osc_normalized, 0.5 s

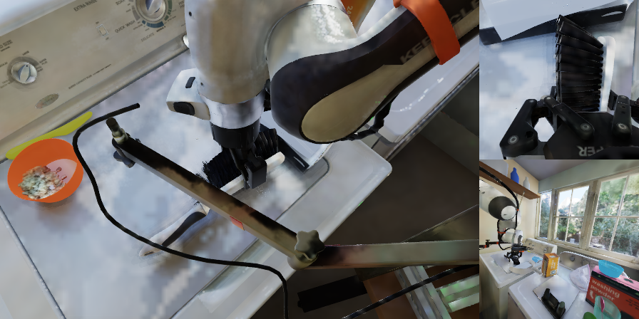R 497 -295 20, -1 12 -99, -25 96 12, 72. Camera 566 -62 533, -13 -44 -89, -96 28 0

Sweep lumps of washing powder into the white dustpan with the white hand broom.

[0.077, -0.112, 0.017, -0.003, 0.011, -0.558, 0.24]
